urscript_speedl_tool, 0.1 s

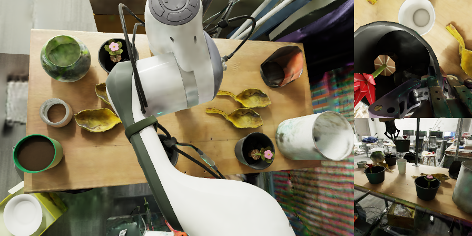R 98 586 238, 14 98 11, -80 18 -57, 4. Camera 842, 20 97 16, 98 -21 0

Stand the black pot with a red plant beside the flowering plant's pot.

speedl(in_tool([-0.103, -0.009, 0.097, 0.00, -0.06, -0.32]), a=5)
rq_move(254)
